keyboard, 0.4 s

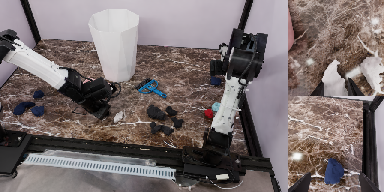R 352 685 893, -3 72 70, 100 0 4, 80. L -166 747 684, 29 87 40, 79 1 -61, 34. Camera 767, 0 69 72, 100 0 0

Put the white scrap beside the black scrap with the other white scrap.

R> x1 L> d1 z19
